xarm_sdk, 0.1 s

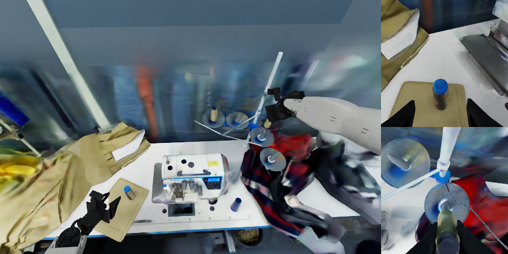R 749 -305 394, 53 -2 -85, 15 -98 11, 21. L 462 388 193, 85 -32 -41, -36 -93 0, 55. Base. Camera 157 60 1001, 66 0 -75, 0 -100 0
right.set_servo_cartesian([748.9, -305.4, 393.9, 172.6, -31.2, 12.4])
right.set_gripper_position(197)
left.set_servo_cartesian([461.7, 388.2, 193.1, 179.7, -65.5, -20.5])
left.set_gripper_position(520)
base.move(0.0, 0.0, 0.0)

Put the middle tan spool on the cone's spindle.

right.set_servo_cartesian([749.7, -304.4, 386.0, 172.7, -31.1, 12.4])
right.set_gripper_position(87)
left.set_servo_cartesian([461.8, 388.1, 193.1, 179.8, -65.6, -20.5])
left.set_gripper_position(533)
